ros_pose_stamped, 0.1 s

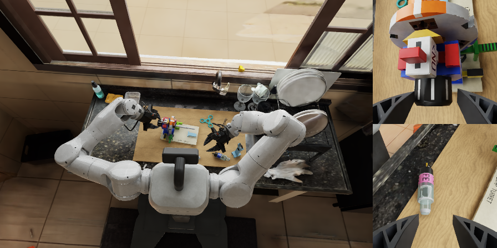R 265 -131 112, -29 65 -70, 91 42 2, 35. L 393 158 136, 17 -50 -85, -96 11 -26, 54. Camera -178 -25 1209, 47 2 -88, 6 -100 1
right_pose: {position: {x: 0.2649, y: -0.1307, z: 0.1117}, orientation: {x: -0.494, y: -0.779, z: -0.215, w: 0.321}}
right_gripper: {position: 0.0349}
left_pose: {position: {x: 0.3928, y: 0.1585, z: 0.1357}, orientation: {x: 0.614, y: -0.740, z: 0.258, w: 0.100}}
left_gripper: {position: 0.0537}

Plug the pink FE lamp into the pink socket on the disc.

right_pose: {position: {x: 0.2608, y: -0.1356, z: 0.1027}, orientation: {x: -0.497, y: -0.778, z: -0.209, w: 0.323}}
right_gripper: {position: 0.0353}
left_pose: {position: {x: 0.3916, y: 0.1593, z: 0.1416}, orientation: {x: 0.613, y: -0.740, z: 0.259, w: 0.100}}
left_gripper: {position: 0.0539}
